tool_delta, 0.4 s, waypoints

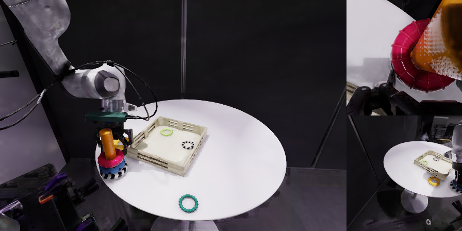R -237 466 532, -4 92 -38, -100 -2 6, 86. Camera 528, 0 48 88, 100 1 0

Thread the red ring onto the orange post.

R497498503500501503490
